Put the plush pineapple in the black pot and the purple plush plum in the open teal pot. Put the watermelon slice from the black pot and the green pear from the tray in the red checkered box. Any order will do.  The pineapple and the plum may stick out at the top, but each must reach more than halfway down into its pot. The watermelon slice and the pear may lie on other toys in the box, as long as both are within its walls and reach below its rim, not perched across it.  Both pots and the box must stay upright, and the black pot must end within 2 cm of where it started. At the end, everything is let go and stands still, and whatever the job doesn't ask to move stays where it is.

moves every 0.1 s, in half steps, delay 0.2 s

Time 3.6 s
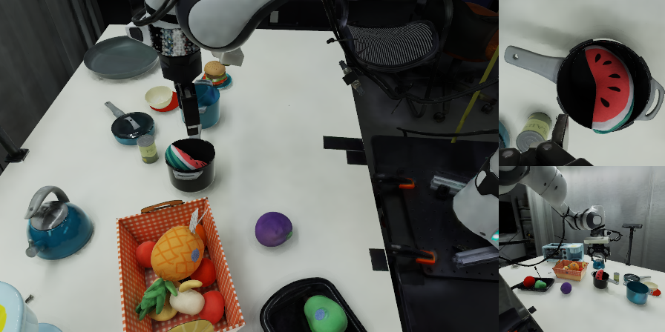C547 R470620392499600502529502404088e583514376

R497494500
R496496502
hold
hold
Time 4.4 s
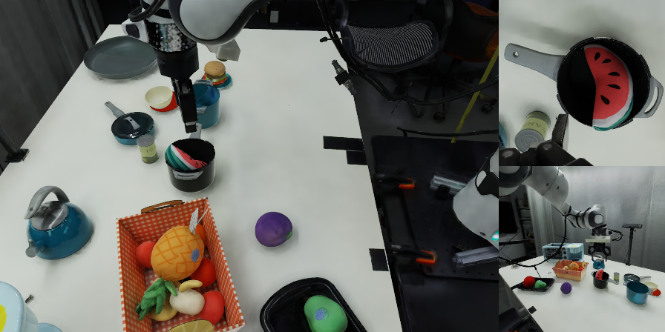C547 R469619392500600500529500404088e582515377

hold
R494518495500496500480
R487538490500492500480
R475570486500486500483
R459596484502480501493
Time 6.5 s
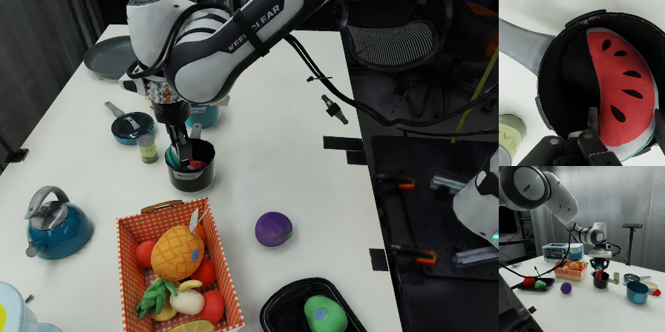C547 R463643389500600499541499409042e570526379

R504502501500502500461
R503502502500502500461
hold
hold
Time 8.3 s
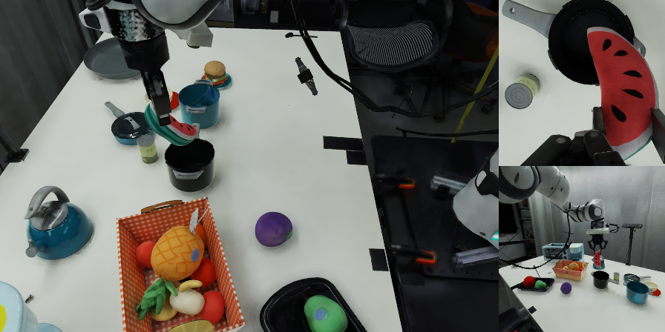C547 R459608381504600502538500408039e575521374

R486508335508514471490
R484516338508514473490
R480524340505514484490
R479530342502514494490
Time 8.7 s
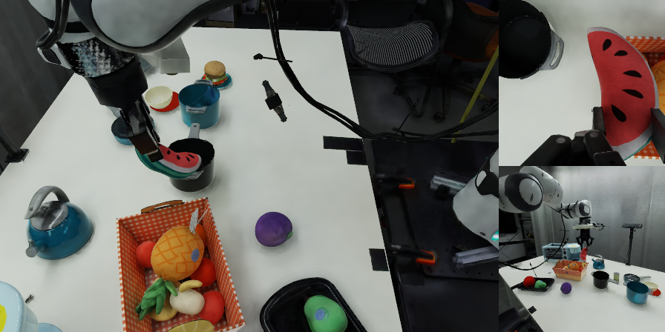C547 R462606354518598505533499405039e568528364

R482534347499514502490
R487532353496514505490
R491522381494510505490
R488516405492508507490
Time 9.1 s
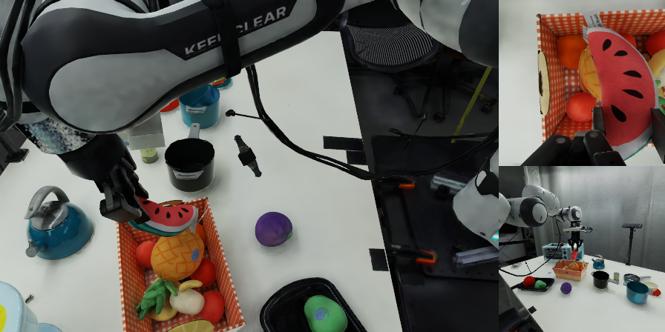C547 R461612328522597506526500404039e561540354

R487506445492506504490
R487498475493504502490
R487494490492504501490
R488494496493502499490
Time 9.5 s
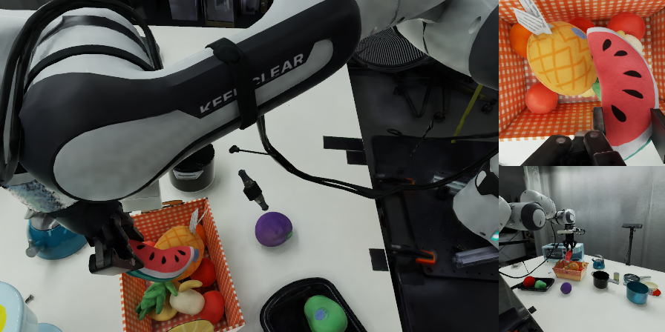C547 R461615314519598505523501403039e561543349

R490494497493502499490
R491494495493502499490
R495494496494502498490
R498496496494500498490
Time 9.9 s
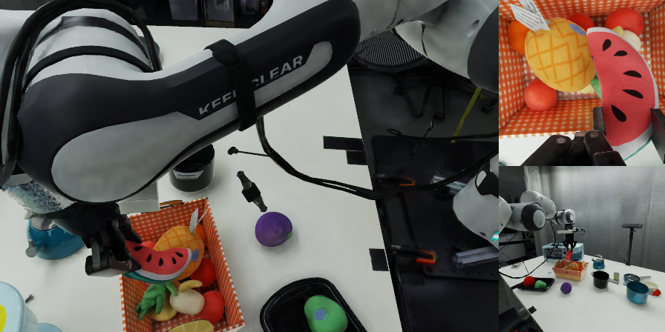C547 R460615314518598505522501403039e561544349

R502498497
R504498498
R506498499
R506498499
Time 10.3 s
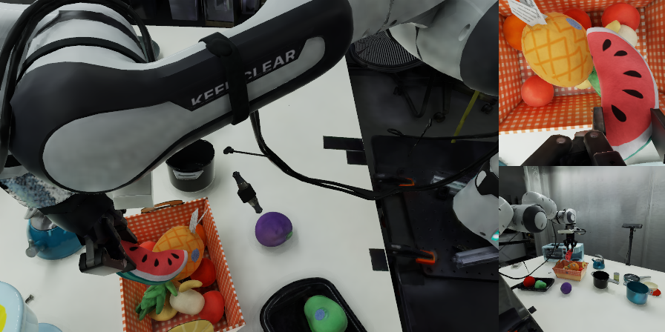C547 R459615313518598502521498402039e560545349

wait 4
R498508483498498503490
R494514465492496507490
R486530431485496516490
R478546402477494523490
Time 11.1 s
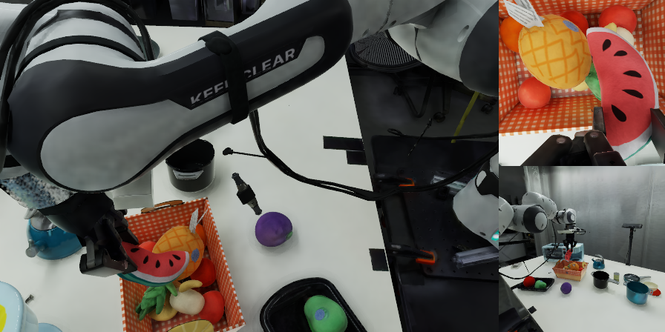C547 R459615312519598501522497402039e560545349

R488558407480494522490
R501562424482494519490
R515560461489496514490
R526558492495496509490
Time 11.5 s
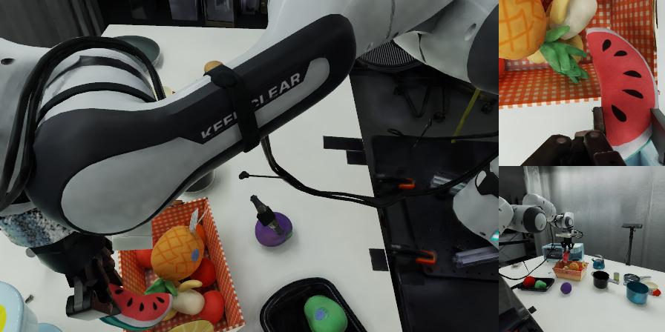C547 R455622298510599490524488404039e560544348

R532556515498498506490
R534558524
R537562531
R538568529
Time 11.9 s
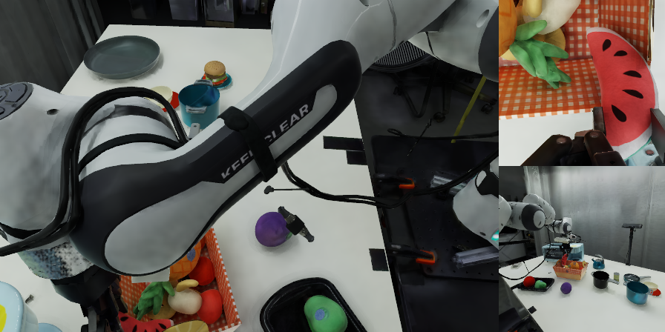C547 R457631295506599487526486405039e562542349

R536562525
R532554520
R526534512
R519516508
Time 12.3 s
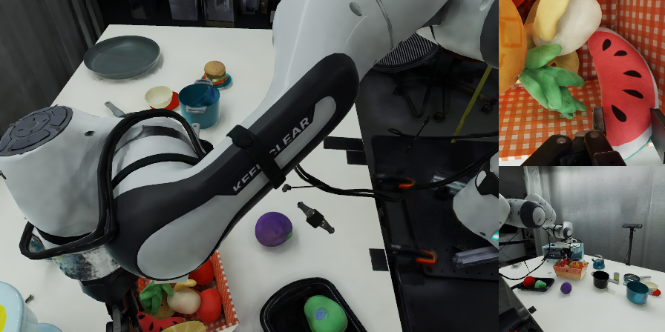C547 R459640299506599487526486404038e562540351

R515504504
R510500503
R509500502499500504514
R509498502499500504511
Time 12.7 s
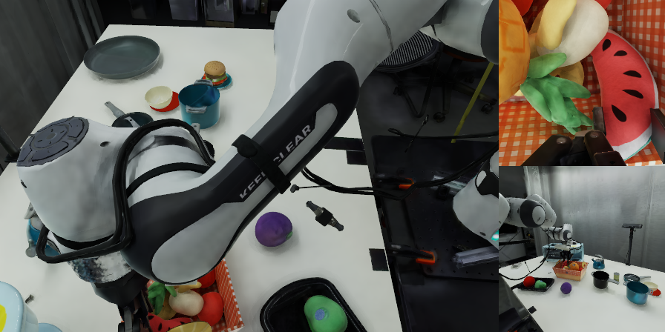C547 R461643300506599487526486404038e563539351

R509498502500500503511
R508498503499498502506
R506498505
R504500505
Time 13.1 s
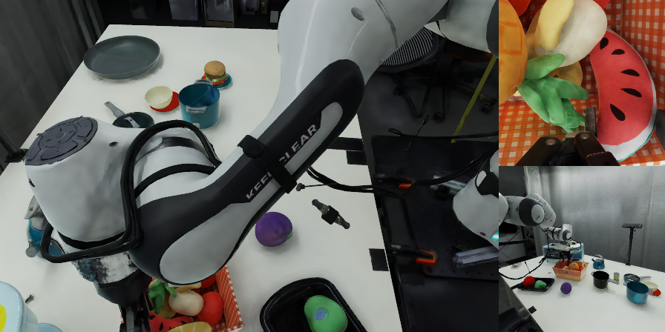C547 R462643299504599487526486405049e563537352

hold
hold
hold
hold
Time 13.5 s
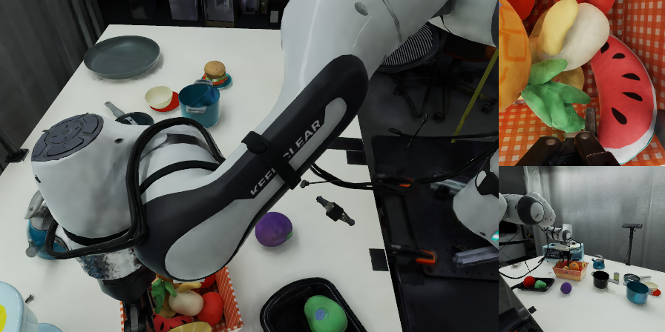C547 R463643300504599486527486405049e564536352

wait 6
R497480500
R495462504
R498428516505486504538
R504402531509472505538
R513412548517446508536
R519432563523426513526
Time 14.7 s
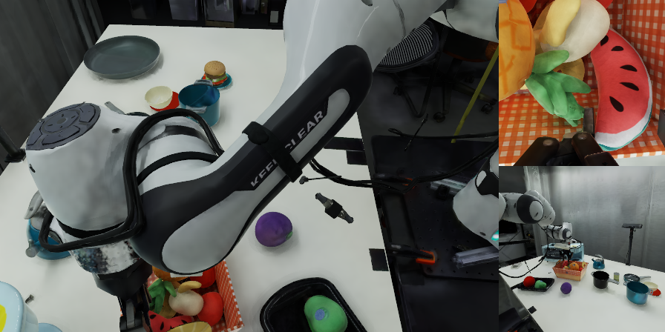C547 R461638301503599486530486406057e565534353

R527460569529414512517
R535480573533408510508
R538488572534406509500
R537486569534406506500
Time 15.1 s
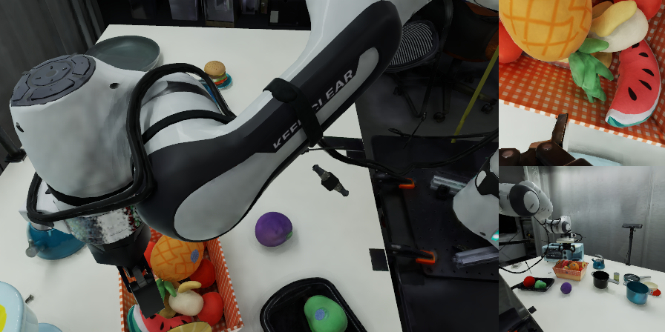C547 R462628308499600496562497422088e569528354

R532484563530414503500
R527484556529422502500
R521486544523442503500
R515490532518458504500
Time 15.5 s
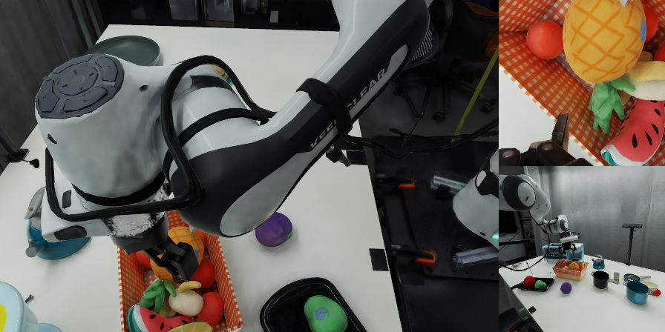C547 R466626317496599510591508458088e573524356

R511492521510474503500
R507494513506486502500
R503494510505492504500
R501494508505496504500
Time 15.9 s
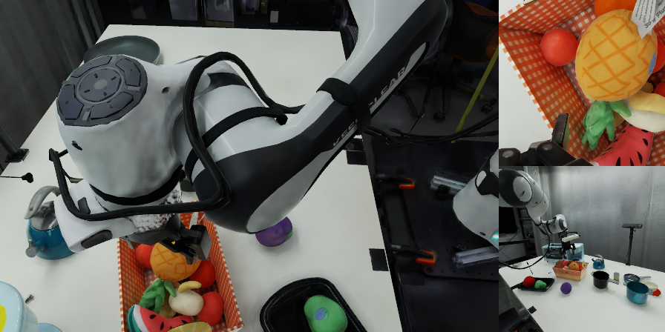C547 R468626321493599516597510478088e576521356

R499494507505496504500
R501494506
R501494506
R500496503
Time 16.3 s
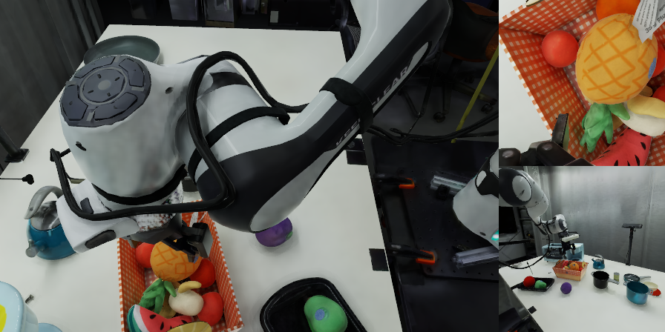C547 R468625321493598517598511481088e576520357

hold
hold
hold
hold
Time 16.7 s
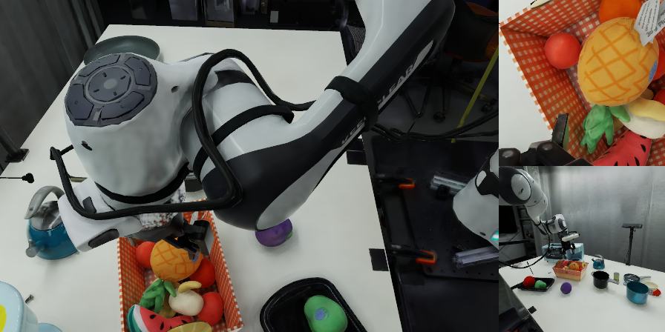C547 R468625322491598518598512482088e577520357

hold
R499526504496502502500
R498550509492504504500
R496576515492504504500
R496592518492504504500
R493588512493504502500
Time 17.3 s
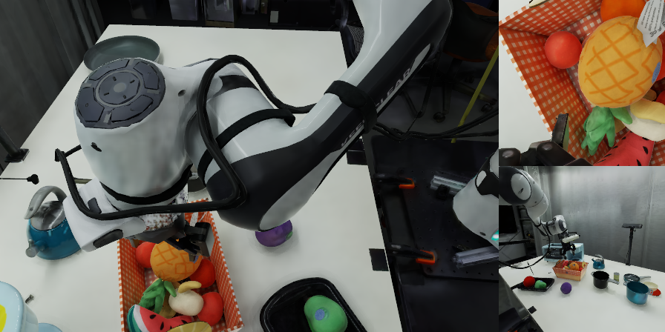C547 R468629323490598515597513482088e576520358

R490578510496504502500
R487568507
R485562506
R484558505
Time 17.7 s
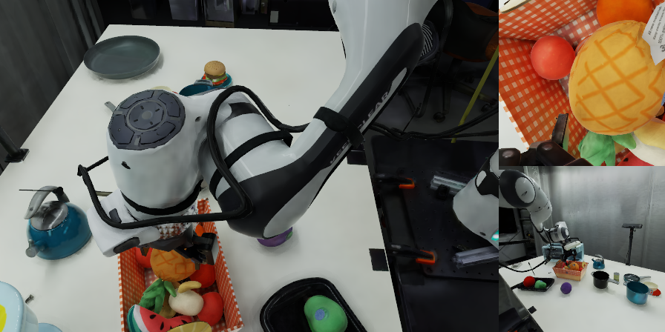C547 R468640325489599512597513481088e574522359

R484556505
R485542503
R486528502
R487516500
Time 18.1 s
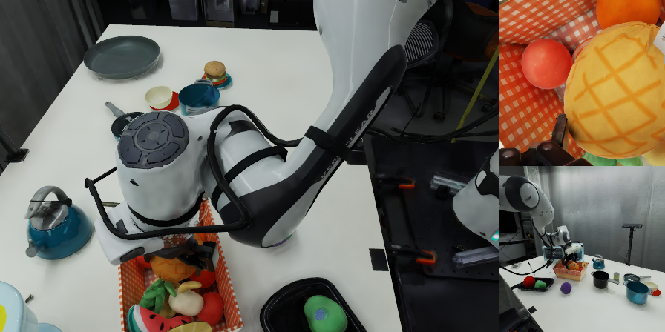C547 R468647326489599512597513481088e571525359

R486510499
R487508497502502501460
R487506497502502501460
R492504497500500500460
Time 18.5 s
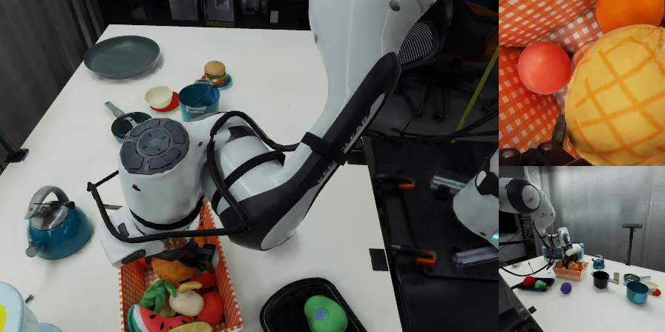C547 R467649326489599512597513480086e570526359

R496506499500500500460
R497506500500500500460
R498506499500500500460
R500504500
